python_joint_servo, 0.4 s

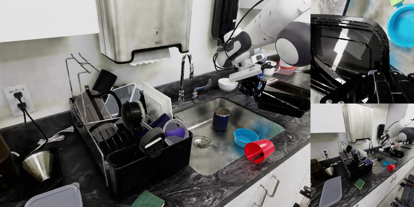R joints -10 58 -35 -70 5 105 34, 519 -438 231, -47 -17 -87, 83 26 -50, 8. Camera 184 516 690, 66 -58 -48, -67 -75 -1
arm.servo_j([-0.167, 1.017, -0.605, -1.221, 0.086, 1.835, 0.598])
arm.gripper.move(0.008)

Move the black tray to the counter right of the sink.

arm.servo_j([-0.126, 0.824, -0.607, -1.664, -0.109, 2.341, 0.159])
arm.gripper.move(0.000)
